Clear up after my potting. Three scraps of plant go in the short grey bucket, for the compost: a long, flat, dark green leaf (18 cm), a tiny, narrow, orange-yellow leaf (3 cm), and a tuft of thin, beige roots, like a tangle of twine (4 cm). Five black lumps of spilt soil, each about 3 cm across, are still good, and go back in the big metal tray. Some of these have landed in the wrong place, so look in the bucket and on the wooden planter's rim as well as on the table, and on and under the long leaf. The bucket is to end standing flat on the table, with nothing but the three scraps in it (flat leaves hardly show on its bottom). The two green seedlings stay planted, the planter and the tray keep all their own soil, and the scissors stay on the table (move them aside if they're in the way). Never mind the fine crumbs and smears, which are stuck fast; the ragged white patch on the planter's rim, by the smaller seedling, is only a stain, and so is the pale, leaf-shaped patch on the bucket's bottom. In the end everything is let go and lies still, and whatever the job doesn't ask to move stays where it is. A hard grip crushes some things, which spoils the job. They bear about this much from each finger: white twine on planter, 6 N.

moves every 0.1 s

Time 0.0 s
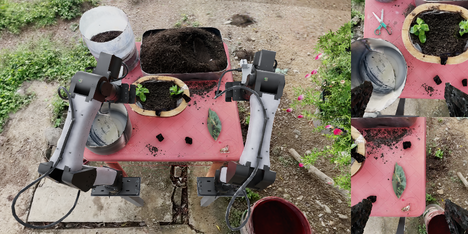C562 R562664363500588547600499501094 L450665361499589546600502500094

R499510509500505501500 L488500493500495500500
R498519519499509502500 L475500486500490500500
R495536537499518503489 L453500473501480500500
R495546553500526504489 L435497460502473500500
R496556566501534504485 L424495450502467501500
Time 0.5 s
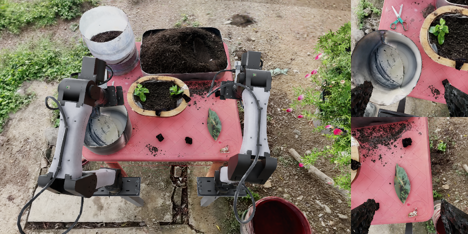C562 R558678371503592540599503488082 L434665355489588546598501522094

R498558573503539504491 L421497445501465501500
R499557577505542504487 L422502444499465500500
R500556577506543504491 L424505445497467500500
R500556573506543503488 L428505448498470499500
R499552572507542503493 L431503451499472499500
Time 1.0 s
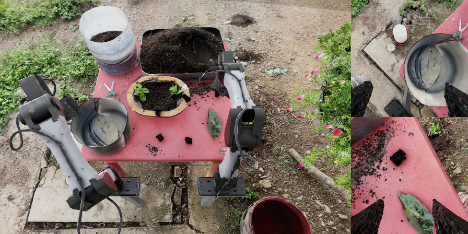C562 R556708396515595529584503446062 L397664334463587533569502573094

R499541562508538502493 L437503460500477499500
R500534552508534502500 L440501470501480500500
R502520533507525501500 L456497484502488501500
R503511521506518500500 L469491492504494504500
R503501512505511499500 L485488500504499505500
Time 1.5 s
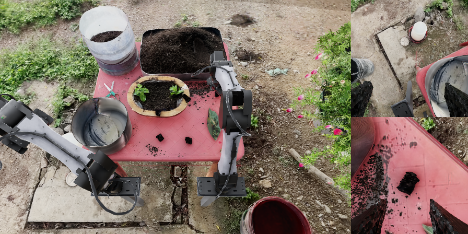C562 R556722410520594526563508423057 L377668322459589519546502589094

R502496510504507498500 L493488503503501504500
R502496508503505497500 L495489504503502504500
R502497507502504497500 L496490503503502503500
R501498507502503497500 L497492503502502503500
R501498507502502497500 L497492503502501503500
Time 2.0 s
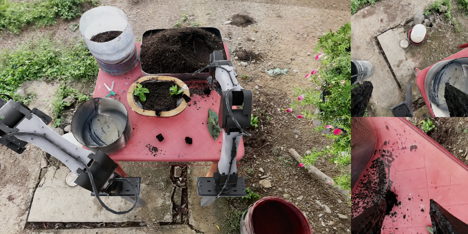C562 R556722411522594528560509421057 L376666323458588521547501588094

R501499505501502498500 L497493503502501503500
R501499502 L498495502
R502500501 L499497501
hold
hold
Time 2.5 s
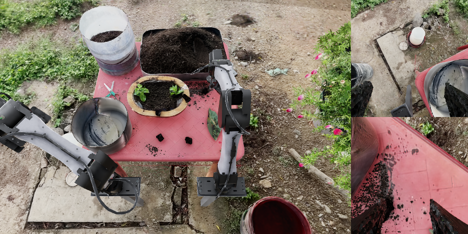C562 R557721412524593529559509420057 L376665323457587523548501588094

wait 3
R496499499501494499500
R491497500503488497500
R483495502507476494500
R475490502510466492500
R470479506515458490500
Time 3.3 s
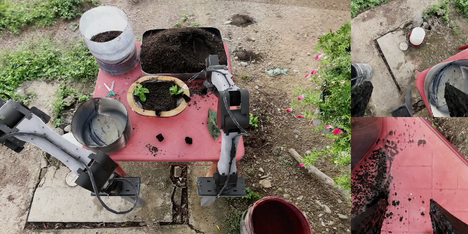C562 R553727410523592532573505432057 L376665323456587523547501588094

R466466515520453491500
R467468518522450492500
R468475518522448492500
R474486515520451492500
R477491514519455493500
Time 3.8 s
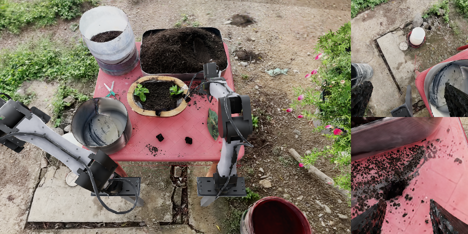C562 R544727412510585552598501480057 L376665323456587523547501588094

R482487514518464496500
R486481513517473498500
R490475513515482501500
R492474510512487502500
R493475507510490502500
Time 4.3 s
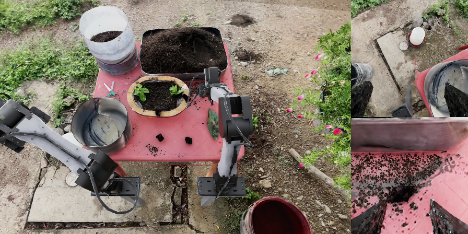C562 R542729414500580559600498503057 L376665323456587523547501588094

R494477504509492503500
R494477504509494503500
R495479504507495503500
R496485504505497502500
R498494502502498501500
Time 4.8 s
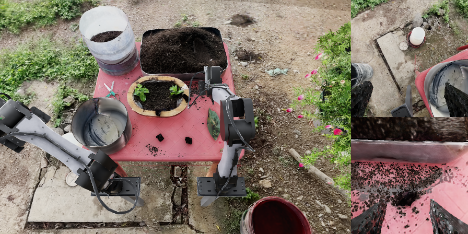C562 R540723416495575565600500509057 L376665323456587523547501588094

hold
R500503498
R501503498
R501503498
R501502499
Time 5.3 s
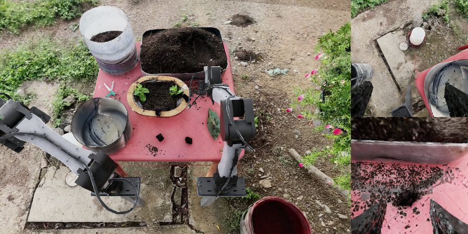C562 R540723416494575565600500509057 L376665323456587523547501588094

R501502499
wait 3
R500508501497503500500
R500514502494506500500
R499525504488510499500
R499537506483514499500
R500544505481515498500
R500548498480514498500
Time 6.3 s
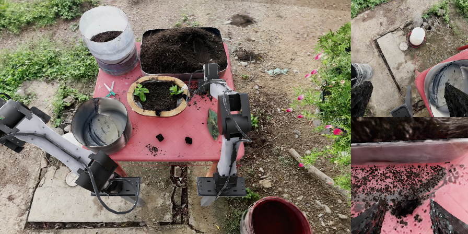C562 R540729419499581559600502500057 L376665323456587523547501588094

R501540493483511498500
R502531494487509498500
R502523494491506498500
R501519495493505497500
R500517496494504497495
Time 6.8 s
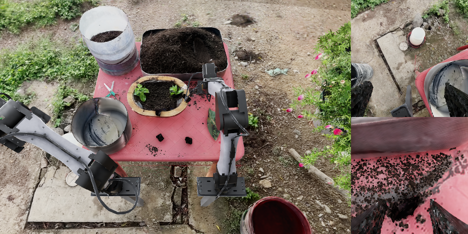C562 R540734419501585552600502494056 L376665323456587523547501588094

R500517496494503497495
R500517496494503497494
R500517496494503497494
R500517496494503497494
R500515495495502498494
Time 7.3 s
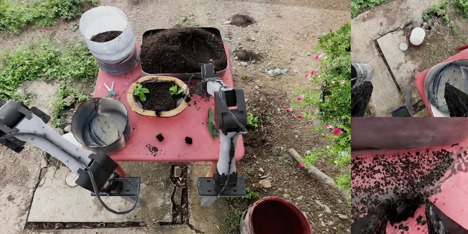C562 R540737418504587549600500492045 L376665323456587523547501588094

R500508496496501499494
R501501499499501499494
R501499501500501500494
R500499501500500500494
R499500500500500500494
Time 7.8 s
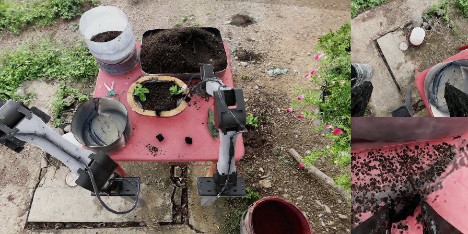C562 R541738417505588547600499491035 L376665323456587523547501588094

R499500501500500500494
R500501500500500500494
R500501500500499500494
R500501500500500500494
R500501500500500500494
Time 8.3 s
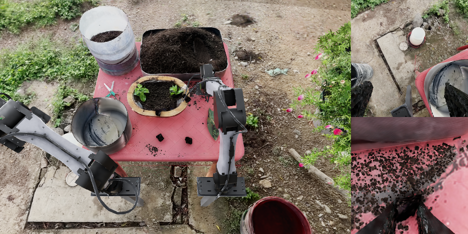C562 R540738418505588547600499491026 L376665323456587523547501588094

R500500500500500500494
R500500500500499500495
R500500500500500500495
R500500500500500500507
hold
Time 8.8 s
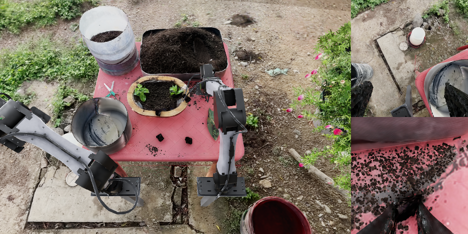C562 R540738418505588547600499491025 L376665323456587523547501588094

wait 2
R500486503502499500500
R500472506504499500500
R500444512507497500500
R501418518511497501500
R502398524515496501500
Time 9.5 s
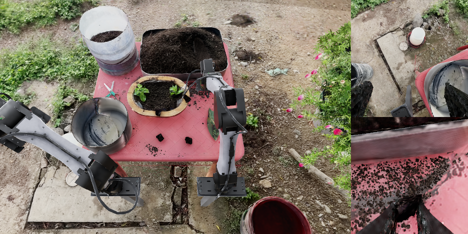C562 R540729422505587550600500491025 L376665323456587523547501588094

R502386525517495501500
R503406535518494500500
R506434543517494500500
R508475558516493499500
R508511573514493499500
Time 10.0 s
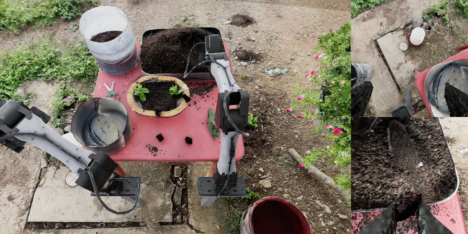C562 R541700441504572570600500495025 L376665323456587523547501588094

R506538581513493499500
R504540584515492500500
R502526571515492501500
R500510560516492501500
R500496538513493501500
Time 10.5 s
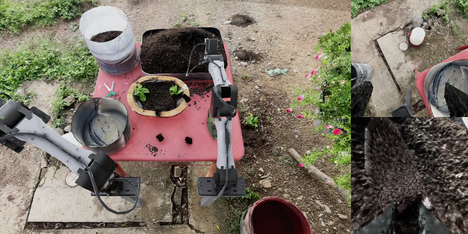C562 R544723466502567574600499498025 L376665323456587523547501588094

R499491524510494501500
R499489513507495501500
R499487511506496501500
R500489508505496501500
R500492507504496500500
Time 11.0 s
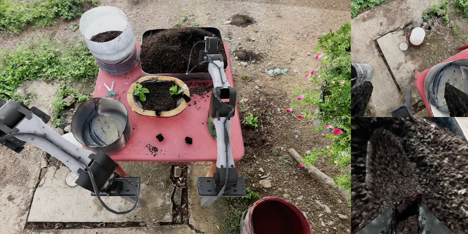C562 R544722470500563577600500500025 L376665323456587523547501588094

R501495504503496500500
R501495504503496500500
R501496504503497501500
R501495504503498501500
R500496504
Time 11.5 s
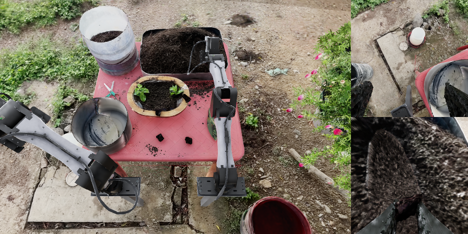C562 R545721471498562578600500503025 L376665323456587523547501588094

R499497503
R498498502
hold
hold
hold
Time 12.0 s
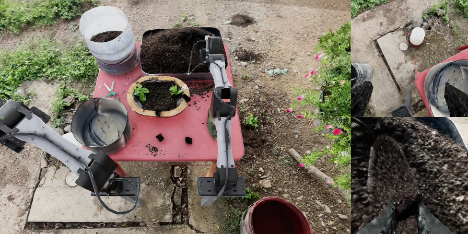C562 R544720471497561579600500503025 L376665323456587523547501588094

R499502499
R499502499
R500502499
R500503499
R500502499
R500502499
R501502499
R501503499
R500502499
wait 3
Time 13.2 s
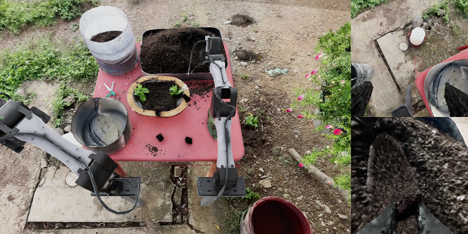C562 R544721471497561579600500503025 L376665323456587523547501588094

R501500500500500500518
R501499500500500500518
R501500500500500500511
R500500499
hold
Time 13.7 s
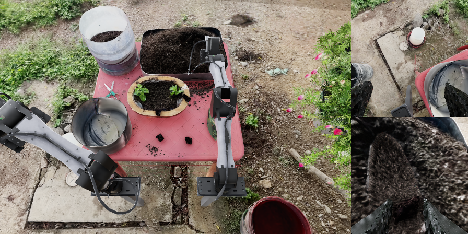C562 R544722471497562579600500503042 L376665323456587523547501588094

hold
R498484496501497498500
R496473491502493497500
R491461474501486494500
R485446458500480493500
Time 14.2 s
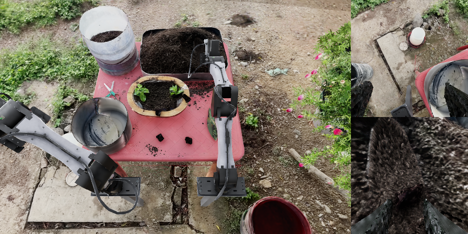C562 R544723466495565576600497509042 L376665323456587523547501588094

R478436442500475491500
R473439428496470490500
R470446421494469489506
R468455416492468488506
R465466410489467487506
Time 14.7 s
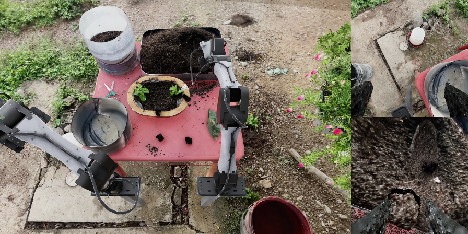C562 R536706441481572567591488539048 L376665323456587523547501588094

R464473404487466487500
R465475402486466487500
R469476400485467487500
R472480402485468487500
R475486403484469488500
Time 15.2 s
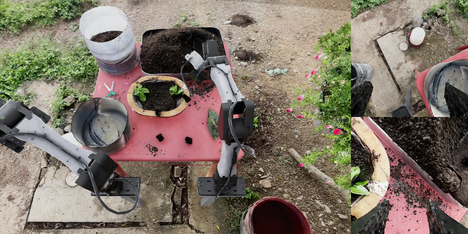C562 R523697411471583547567483572049 L376665323456587523547501588094

R481499416485473489505
R487507429485477491505
R493510448488483494500
R497508462491488496500
R499500472494492498500
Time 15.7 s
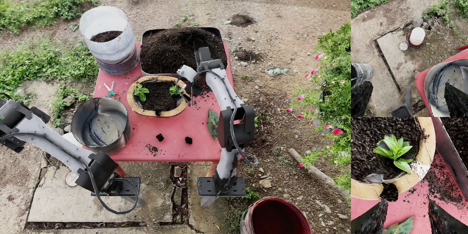C562 R518701395472591530549487586054 L376665323456587523547501588094

R499495478496495499500
R498491480497496500500
R498491481497496501500
R498491481497497501500
R498491481497497501500
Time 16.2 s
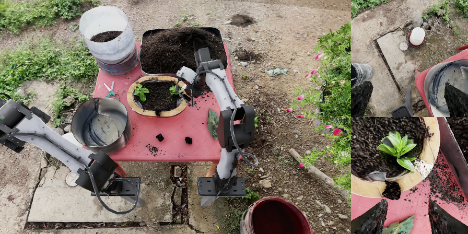C562 R518701393471591529547487587054 L376665323456587523547501588094

R498492483497497501500
R498495487497498501500
R499500492
R500502496
R500502499
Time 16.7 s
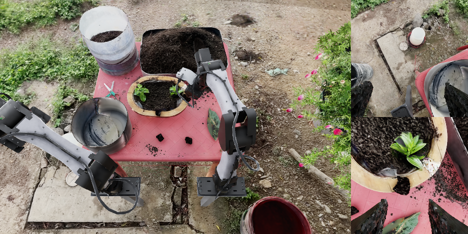C562 R517699389470592526545490589054 L376665323456587523547501588094

hold
hold
R500501502
hold
R500501502
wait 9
R499508502498500499500
R498515502496499498500
R495527502492499497500
R493537502489498496500
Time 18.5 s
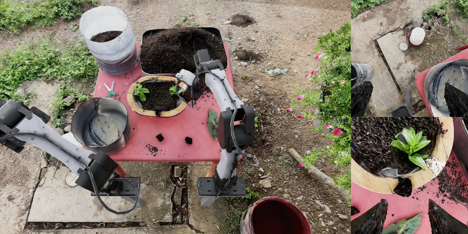C562 R517704389471593521545494589054 L376665323456587523547501588094

R492538501489498496500
R493534501490498497500
R496522502494499498500
R497514503497499499500
R498507503
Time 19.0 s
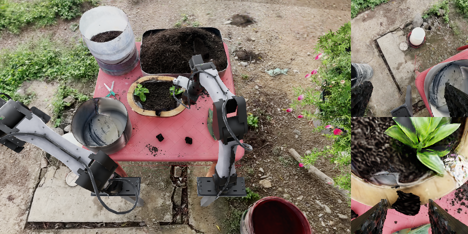C562 R515715389473596511543502590054 L376665323456587523547501588094

R498505503
R498504502500500499495
R498504502500500499495
R498504502500500499494
R499504503500500499494
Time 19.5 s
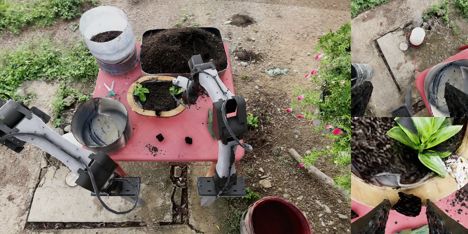C562 R514715389473596510543502590047 L376665323456587523547501588094

R500504503500500499494
R500504502500500499494
R500504502499500500494
R500503501499500500494
R499503499499500500494
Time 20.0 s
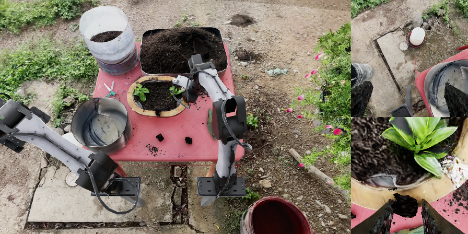C562 R515715390474596512543501590036 L376665323456587523547501588094

R499504498498500500494
R499504498498500501494
R499504497498500501494
R499504497498500501494
R499504496498500501495
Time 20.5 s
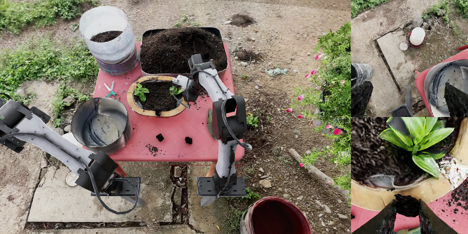C562 R515715391474596512543500590030 L376665323456587523547501588094

R499504496498500501495
R499504496498500501507
R499504496
R499504496
R499504496
R499504496
R499504496
R499503496
R499504496
R506492502500503502500
R513481507502507504500
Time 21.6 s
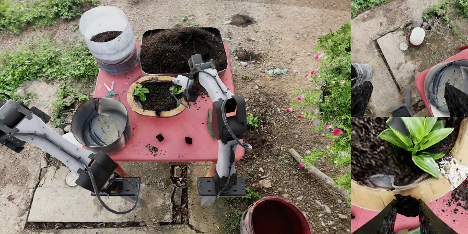C562 R515715391474596512543500590030 L376665323456587523547501588094

R522469526507514507500
R529458545513521510500
R534458571518527512500
R533466586521529513500
R530477598523530514500
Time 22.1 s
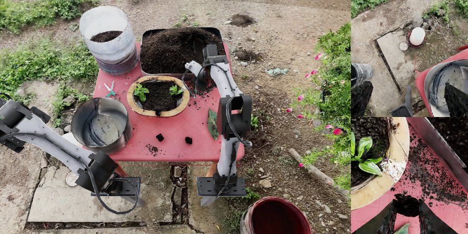C562 R526709409469590530565497576030 L376665323456587523547501588094

R528482603524530514500
R526478608526531515500
R525470612529532515500
R523467612530532515500
R523466610530533514500
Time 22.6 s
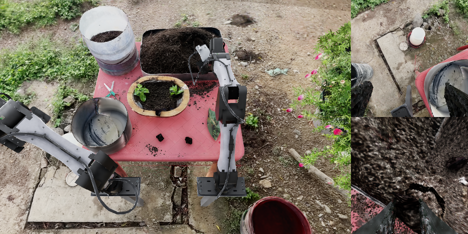C562 R533714445470576558587496550030 L376665323456587523547501588094

R521475598526533512500
R520484585523533511500
R515494562518530509500
R510499546515528507500
R501491531513522504500
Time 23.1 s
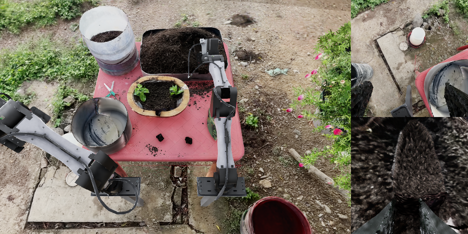C562 R536723469483564575598501521030 L376665323456587523547501588094

R494483525513517502500
R496483518510512501500
R501484513508510500500
R506485510507508499500
R508485508506507499500
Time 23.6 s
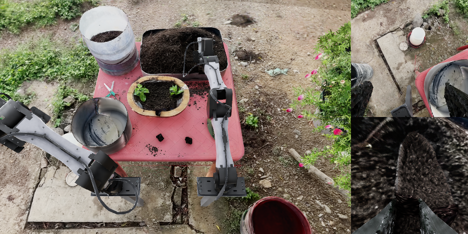C562 R533723472487560579599502514030 L376665323456587523547501588094

R508485508506507498500
R508485508506507498500
R507485508506506498500
R506485507505504499500
R506486506505503500500
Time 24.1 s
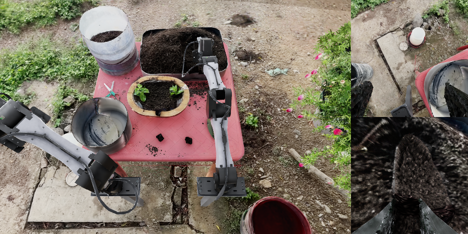C562 R534723473492558581600500510030 L376665323456587523547501588094

R505487504504502500500
R503490502
R502493500
R502494499
R501495499
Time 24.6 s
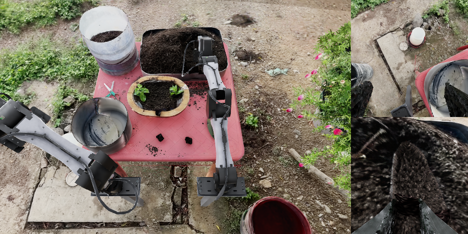C562 R535721475493556583600500508030 L376665323456587523547501588094

R501495499
R500495499
R500495499
R499495499
R499495499
R499495499
R500495499
R500496499
R499495499
R499496499
R499496499
R500495499
R499495499
R500495500
R500497500
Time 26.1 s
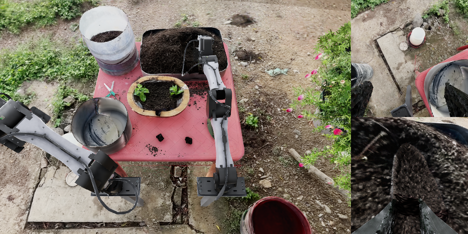C562 R535720474493556583600500508030 L376665323456587523547501588094

hold
R500502499
R500502500
R500502500
hold
